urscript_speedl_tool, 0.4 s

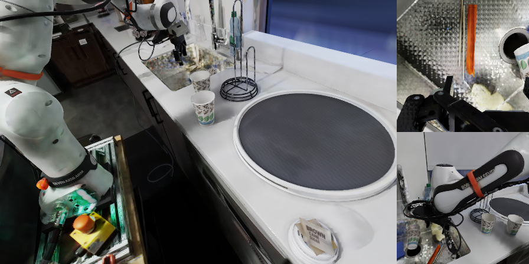R -151 418 1041, 4 98 17, 21 -17 96, 84. Camera 676, -11 67 73, 99 16 0

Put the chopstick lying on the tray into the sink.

speedl(in_tool([-0.001, 0.001, 0.000, 0.00, 0.00, 0.00]), a=5)
rq_move(0)
